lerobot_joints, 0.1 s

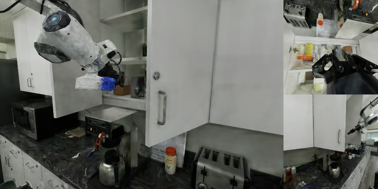R joints -9 -29 -6 -147 74 152 -94, 530 -89 643, 81 28 -51, -33 94 0, 37. Camera 111 -585 688, 76 64 -14, 64 -76 1
{"j1.pos": -8.7, "j2.pos": -29.3, "j3.pos": -6.3, "j4.pos": -146.9, "j5.pos": 73.8, "j6.pos": 152.0, "j7.pos": -94.1, "grip.pos": 42}

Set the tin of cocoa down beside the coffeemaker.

{"j1.pos": -6.1, "j2.pos": -22.4, "j3.pos": -2.4, "j4.pos": -140.6, "j5.pos": 76.1, "j6.pos": 156.9, "j7.pos": -91.2, "grip.pos": 49}
